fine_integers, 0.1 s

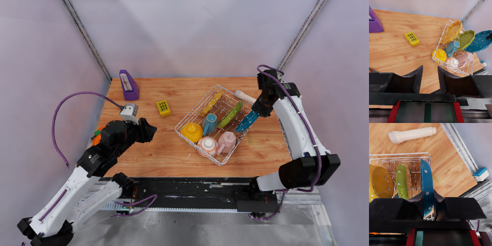R 320 -317 225, 42 -35 -84, -65 -76 -1, 21. L 218 175 252, 84 -39 -38, -28 -91 31, 43. Camera -113 11 855, 51 3 -86, 2 -100 -2
31977,-31736,22500,26704,-9821,7992,2063,21785,17467,25175,23074,-1108,14266,4267

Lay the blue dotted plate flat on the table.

31494,-32274,28296,26805,-10167,8970,0,20613,16411,26619,23105,-3094,14911,4212
